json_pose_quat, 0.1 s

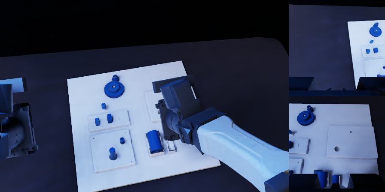R 395 -128 75, 63 8 -77, 10 -99 -2, 12. L 346 210 190, 63 1 -78, 2 -100 0, 23. Camera -3 3 823, 57 -9 -82, -15 -99 0
{"right": {"position": [0.395, -0.128, 0.075], "rotation": [0.028, -0.941, -0.045, -0.335], "gripper": 0.012}, "left": {"position": [0.346, 0.210, 0.190], "rotation": [0.003, -0.943, -0.008, -0.333], "gripper": 0.023}}

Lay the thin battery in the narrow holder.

{"right": {"position": [0.388, -0.130, 0.060], "rotation": [0.014, -0.944, -0.031, -0.328], "gripper": 0.000}}
